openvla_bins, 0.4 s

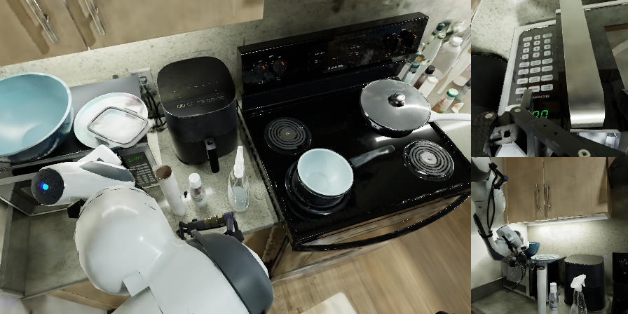R -358 50 889, -2 -2 100, -100 4 -2, 88. Camera 1007, 0 -54 -84

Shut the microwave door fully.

126 122 133 130 129 128 254
